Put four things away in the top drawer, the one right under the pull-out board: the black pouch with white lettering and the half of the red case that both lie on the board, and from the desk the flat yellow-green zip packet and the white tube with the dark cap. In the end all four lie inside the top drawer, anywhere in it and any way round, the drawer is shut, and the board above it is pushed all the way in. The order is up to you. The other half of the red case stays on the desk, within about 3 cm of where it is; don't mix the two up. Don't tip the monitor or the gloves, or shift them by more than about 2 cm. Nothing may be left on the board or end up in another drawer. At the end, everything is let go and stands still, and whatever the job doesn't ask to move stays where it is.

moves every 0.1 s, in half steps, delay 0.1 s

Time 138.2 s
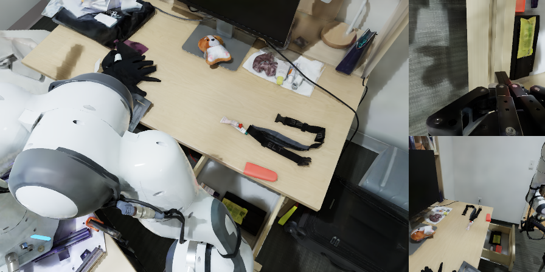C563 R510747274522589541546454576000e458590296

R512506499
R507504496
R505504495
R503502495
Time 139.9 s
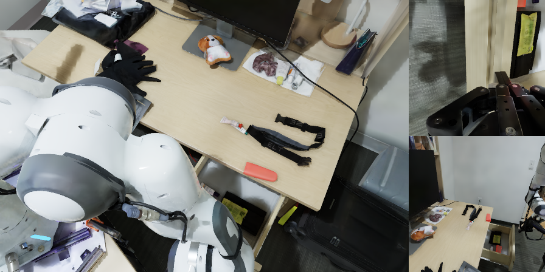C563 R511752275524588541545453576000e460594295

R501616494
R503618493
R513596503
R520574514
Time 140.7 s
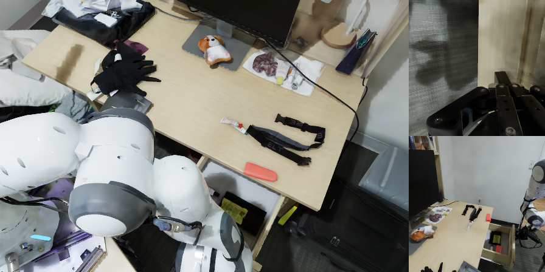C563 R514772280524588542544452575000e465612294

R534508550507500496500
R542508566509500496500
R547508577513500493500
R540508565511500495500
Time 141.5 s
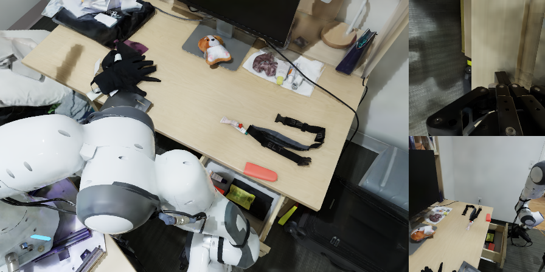C563 R524772295530582549541443571000e465614296

R546508584517500494500
R539508569513500495500
R543508578515500494500
R547508586517498494500
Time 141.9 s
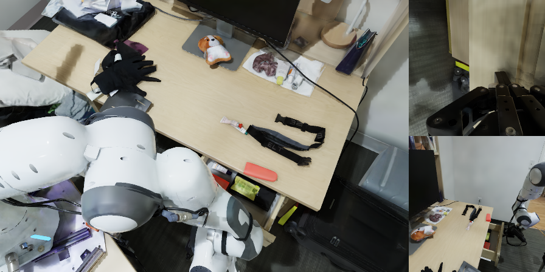C563 R529772303532579552540438568000e465617297

R537508571513498495500
R543508578515498494500
R547510586517500494500
R537508571516500496500
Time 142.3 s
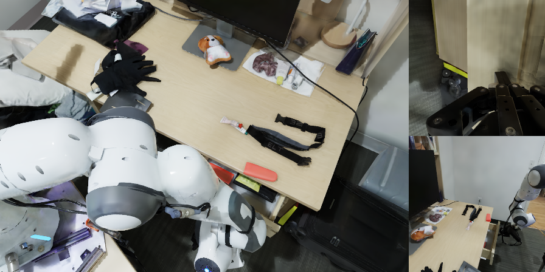C563 R535773313535574557537433564000e466620298

R541510581516500496500
R545510586518498496500
R537510571516498496500
R541510581515498494500
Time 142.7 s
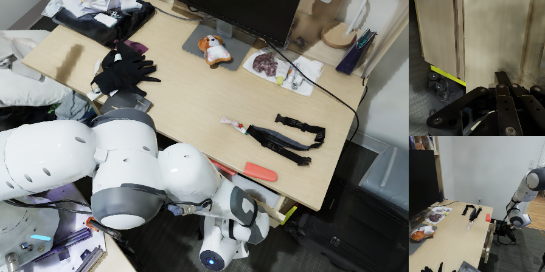C563 R540773321537570560535429561000e466623299

R545510588517500494500
R536510574516500496500
R537510578516498496500
R536510576516498496500
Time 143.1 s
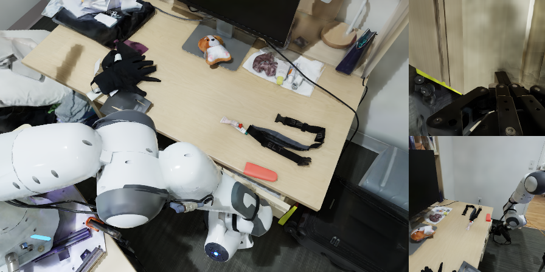C563 R545773329540566564533425557000e465628301

R536510574514498497500
R526508560512498497500
R523508556512498497500
R520508551510498498500
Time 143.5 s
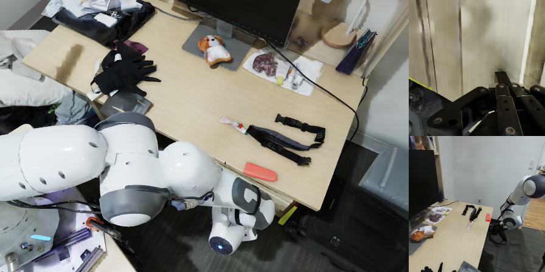C563 R549773336541562566531422554000e465632302

R518508549510498500500
R517508547510498500500
R515506546510498500500
R512506544510498500500
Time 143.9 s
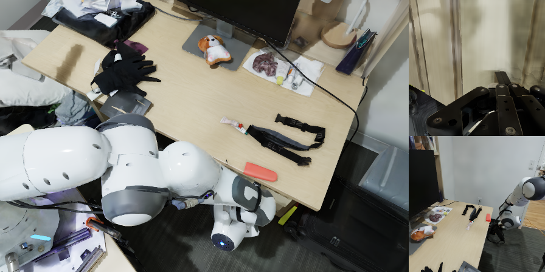C563 R551774339542561567530421553000e465634303

R512506544510498500500
R512506542508498500500
R509506539508496500500
R506506536506496501500
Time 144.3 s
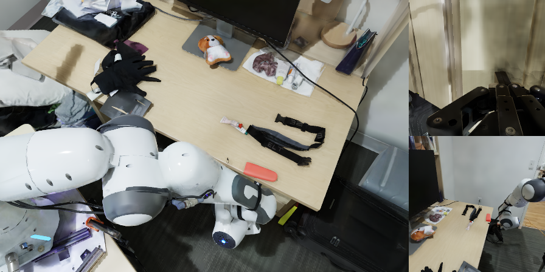C563 R553774341543559568530419551000e464636303

R503504530506496501500
R501504529507498503500
R498504527507498503500
R498504527507498503500
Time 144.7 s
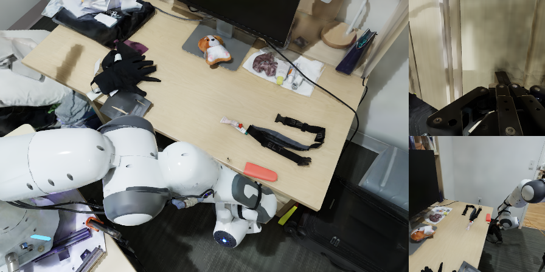C563 R553774342543559569530419551000e464637303

R497504523
R496504519
R499502513
R501498512
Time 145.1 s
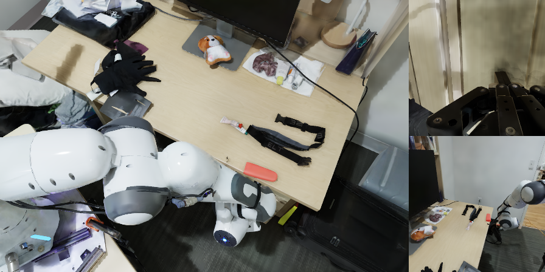C563 R553775344542558570530418549000e464638304

R500498510
R500496510
R500496510
R500496510
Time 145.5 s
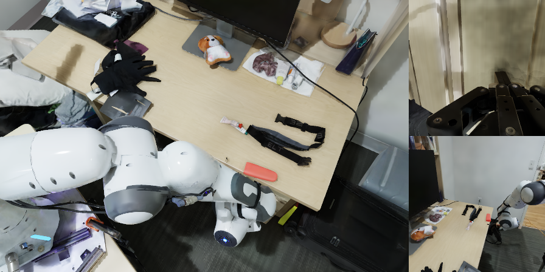C563 R553775344542557571530418549000e464638304

R500496510
R500496510
R500496510
R500496510
R486490485
R472484459
R463480447
R451460421498500499540
R441440399496500499540
R435414390496500499540
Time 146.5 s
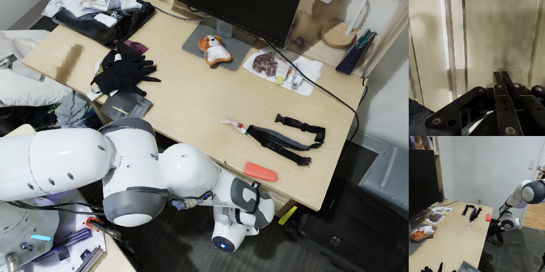C563 R550774338541556571529417548012e465634301

R429396389496500501540
R436414418496500501540
R441438448496498501540
R447462473497496503540
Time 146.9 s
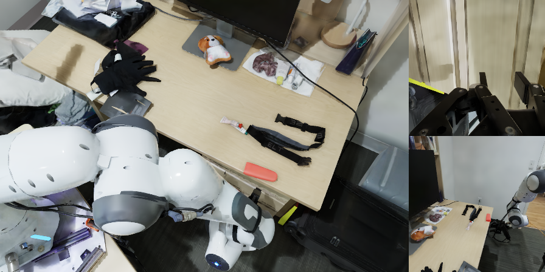C563 R547763326544556571530417547047e466624297

R451480485497494503540
R458486485494494501531
R461488484494494501522
R467490483496496501514
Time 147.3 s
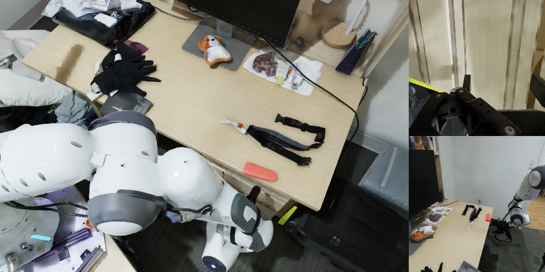C563 R545761327543556571528417548082e466620296

R472494484497498503505
R476502485
R484506491
R491508498
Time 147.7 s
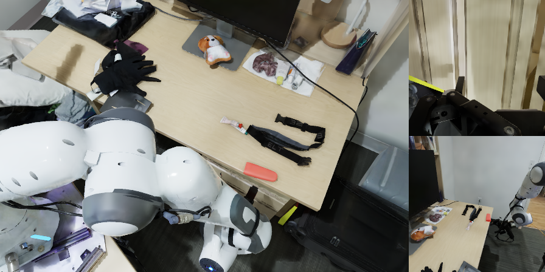C563 R541760324541557571529418550087e465617295

R499508502
R503504505
R505504503
R506504501
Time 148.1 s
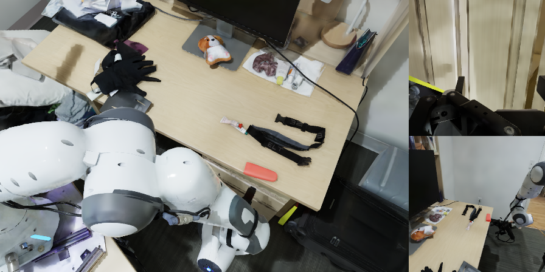C563 R540760325541557571529418550087e465616295

R506504499
R506504499
R506504499
R506504499
R506504501
R504504501
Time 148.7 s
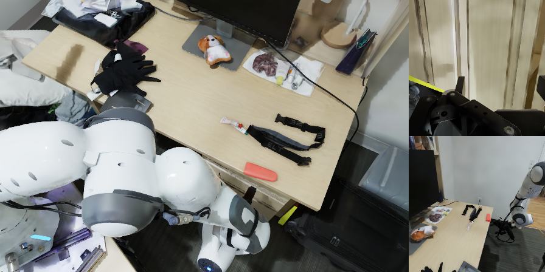C563 R541760324541558571529418550087e465616295

R502504500
R500506500
R500506500
R500506500
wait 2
